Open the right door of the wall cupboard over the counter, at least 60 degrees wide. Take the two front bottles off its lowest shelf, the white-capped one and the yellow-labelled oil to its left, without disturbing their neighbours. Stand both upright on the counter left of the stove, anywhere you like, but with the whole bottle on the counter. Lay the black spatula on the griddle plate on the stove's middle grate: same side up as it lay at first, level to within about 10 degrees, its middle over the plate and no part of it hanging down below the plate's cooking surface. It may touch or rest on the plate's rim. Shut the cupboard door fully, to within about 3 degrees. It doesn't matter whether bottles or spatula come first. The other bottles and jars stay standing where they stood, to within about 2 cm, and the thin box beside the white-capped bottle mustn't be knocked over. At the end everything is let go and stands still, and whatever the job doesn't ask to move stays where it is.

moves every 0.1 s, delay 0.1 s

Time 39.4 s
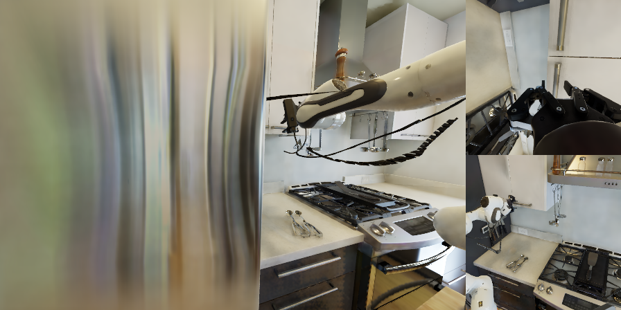C505 R575479467473536590488407534053e630476305

R493498515
R493498514
R494498514
R494497512
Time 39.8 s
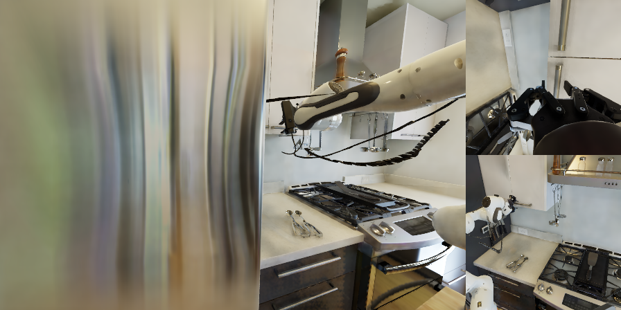C505 R574480470473536589488407534053e630475308

R495496509
R496495507
R497495505
R497495505
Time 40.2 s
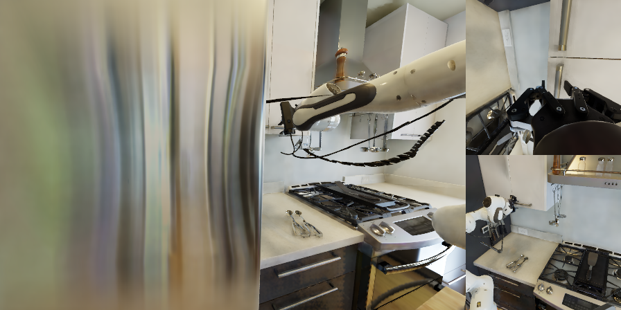C505 R573481471473536589489407534053e630475309

R497495505
R498496505
R498497504
R499499502
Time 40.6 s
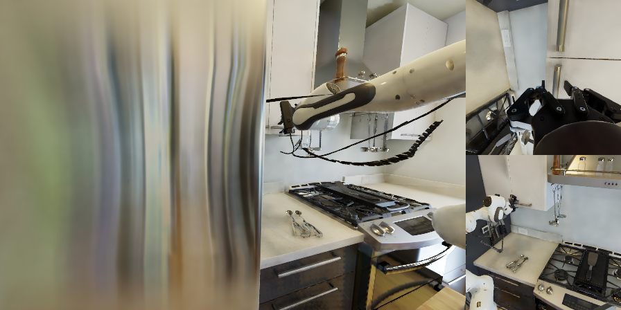C505 R572479472472535589489406533053e630475311

hold
hold
hold
hold
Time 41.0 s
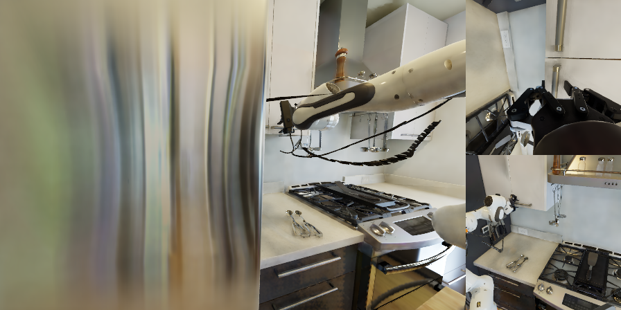C505 R572479473472535589489406534053e631474312

hold
hold
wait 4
R501500499500500499460
R501500499500500499460
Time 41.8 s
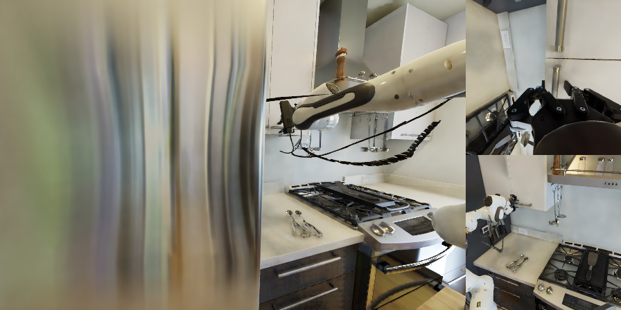C505 R572479473472535589489406534051e631474312

R501500499500500499460
R502500499500500500462
R502501500500500500472
R502501500500500500482
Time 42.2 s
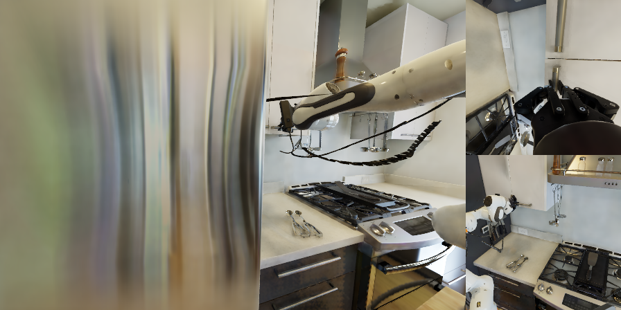C505 R572479472472535589489406533018e631474311

R502501500500500500484
R502501500500500500484
R502501500500500500483
R502501500
R502501500
R502501500
R502501500
R502501500
R502501500
R502501500
hold
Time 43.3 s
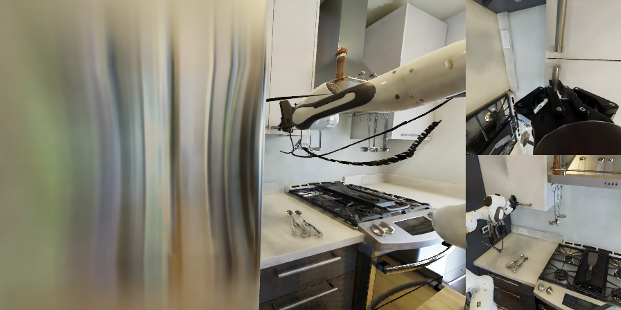C505 R572479472472535589489406533017e631474311

hold
hold
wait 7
R504501495500497500490
R507501488500493500490
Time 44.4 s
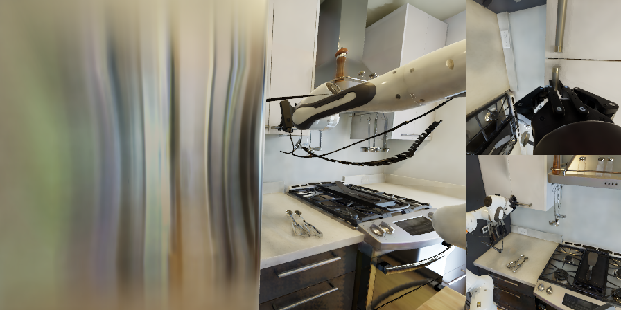C505 R572479472471535589489406533017e632474311

R513501478499487500490
R517501471499483500490
R521500468499480500490
R517501476500484500490
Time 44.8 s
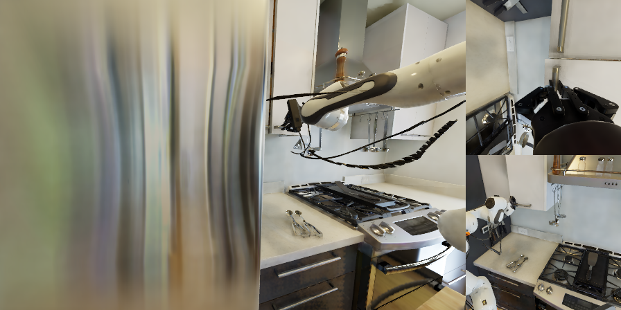C505 R575479466461535585484406532017e643471308

R520501474500483500490
R516501482500487500490
R522501477499484500490
R529501472499480499490
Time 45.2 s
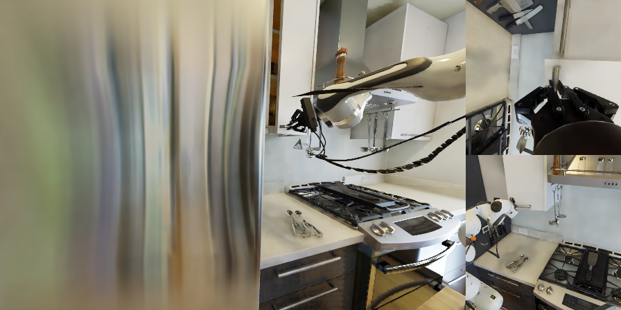C505 R580479459447534578481406528017e659469306

R527501475499482499490
R533500473500482499490
R537500473501482498490
R532500478501485498490
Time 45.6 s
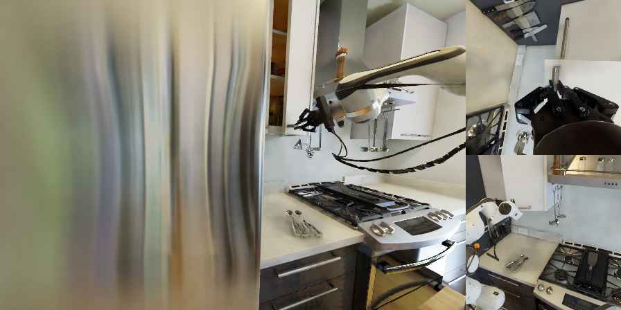C505 R587479451434535566475406525017e670470303

R536500479501486498490
R539500480502486498490
R533500485502488499490
R537500486503487499490
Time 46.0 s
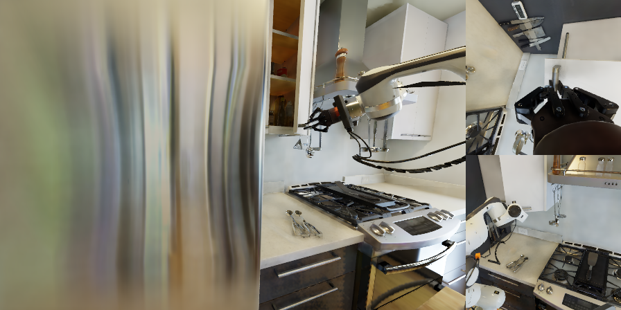C505 R597479445425535555471406520017e679472298

R541500487503486498490
R534500490503489498490
R538500492503488498490
R540500494503487497490
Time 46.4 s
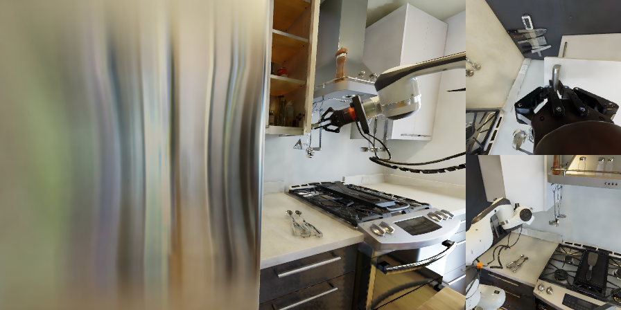C505 R608479440418533546470406513017e685475295

R533500496502488496490
R536500498502487496490
R538500500503486495490
R531500501502487495490
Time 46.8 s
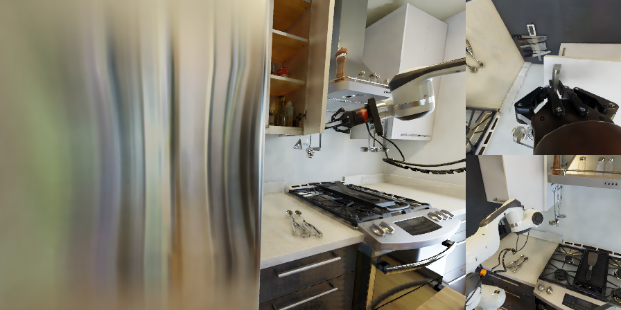C505 R619479438412531537469405507017e690476296

R534500504502486495490
R536500506502484495490
R529500506502486494490
R531500508502486494490
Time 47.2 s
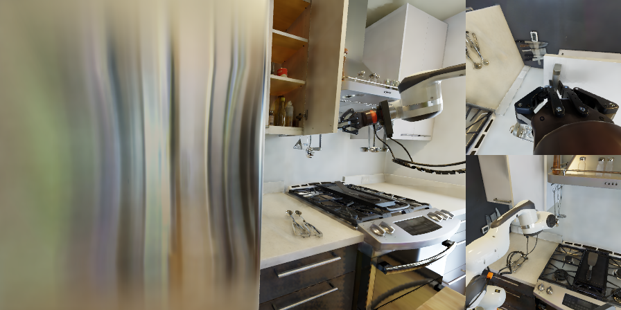C505 R630479439408529527470404500017e693476301

R530500510502486493490
R529500510503486493490
R521500509502489493490
R518500509502491493490
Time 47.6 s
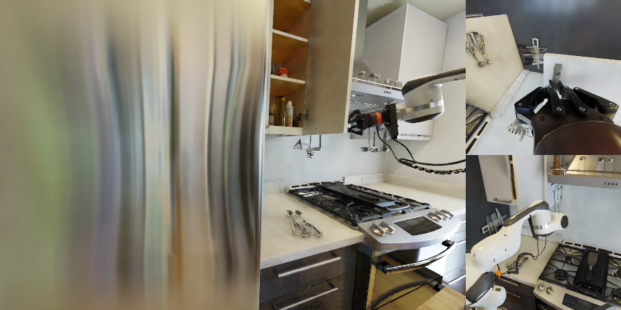C505 R640478441405527517472404495017e695474310

R514500508502492493490
R513500508502492493490
R512500508502492493490
R510500508502493493490
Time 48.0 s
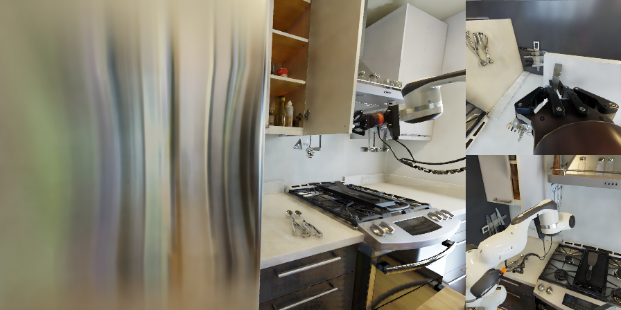C505 R645478443404527511472404492017e695473316

R508500507502494493490
R507500506502494493490
R506500506502494494490
R505500506502495494490
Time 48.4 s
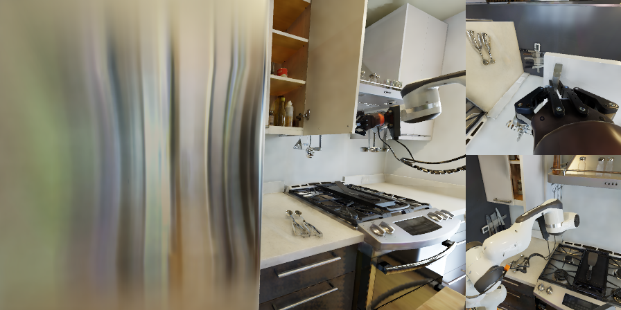C505 R648478444404527507472404490017e694473321

R503500504502496494490
R500500503502497494490
R498500502501497494490
R497500501501497494490
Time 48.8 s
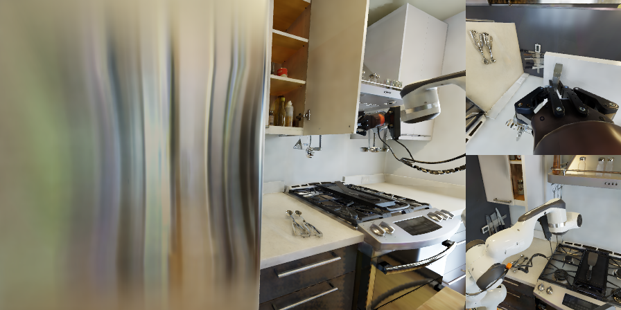C505 R650478445404527505472405489017e693473324

R497500501501497494490
R496500501501498494490
R496500501501498494490
R496500501501499495490
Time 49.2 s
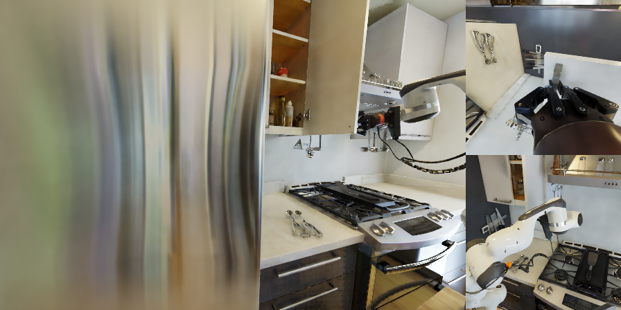C505 R650478445404529504471405488017e692472326

R496500501501499496490
R497500501
R497500502
R498500502
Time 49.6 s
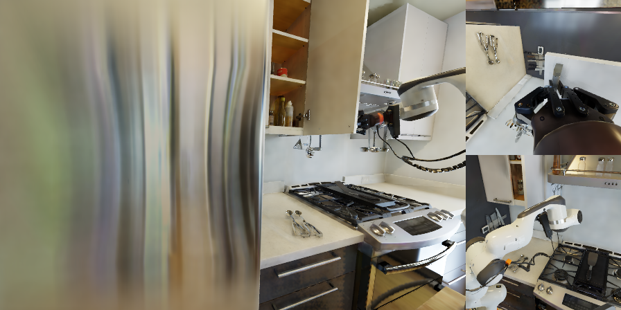C505 R650478445405532502468406487017e690471327

R498500502
R498500502
R498500502500501501525
R498500502500501501525
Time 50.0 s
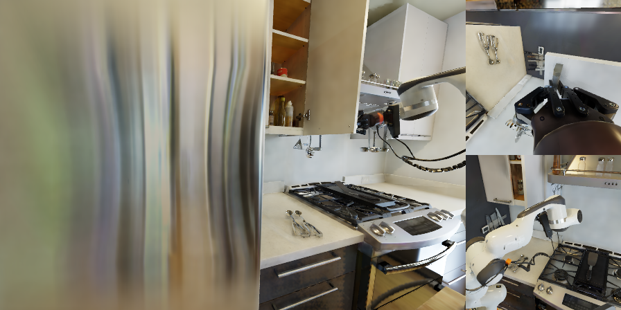C505 R650478445406533502467406487017e690471327

R498500502500501501525
R500499501500501501516
R502496498500501502506
R505495496
